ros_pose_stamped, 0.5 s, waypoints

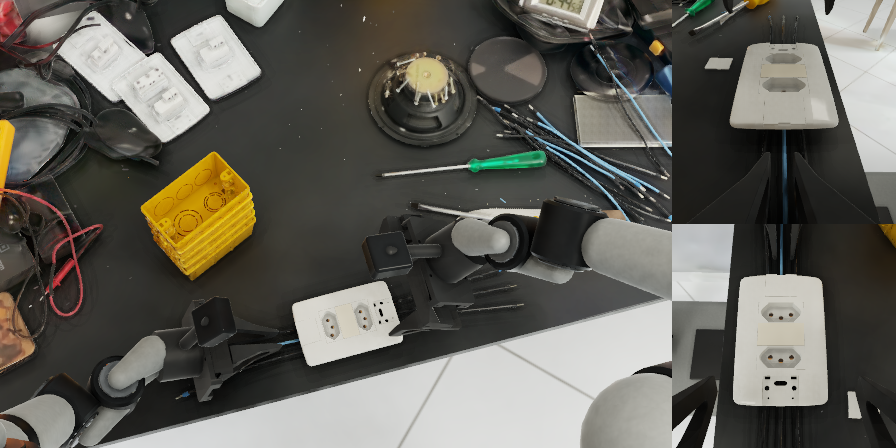R 367 -97 78, -1 65 -76, 100 3 1, 88. L 361 45 28, 2 -94 -35, -100 -2 0, 14. Camera 9 52 1136, 40 -10 -91, -24 -97 0
right_pose: {position: {x: 0.3672, y: -0.0975, z: 0.0780}, orientation: {x: -0.653, y: -0.672, z: -0.246, w: 0.248}}
right_gripper: {position: 0.0883}
left_pose: {position: {x: 0.3610, y: 0.0454, z: 0.0278}, orientation: {x: 0.587, y: -0.574, z: 0.406, w: 0.400}}
left_gripper: {position: 0.0144}

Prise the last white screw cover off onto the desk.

right_pose: {position: {x: 0.3621, y: -0.0909, z: 0.0673}, orientation: {x: -0.655, y: -0.673, z: -0.244, w: 0.244}}
right_gripper: {position: 0.0900}
left_pose: {position: {x: 0.3606, y: 0.0438, z: 0.0254}, orientation: {x: 0.586, y: -0.573, z: 0.407, w: 0.402}}
left_gripper: {position: 0.0156}
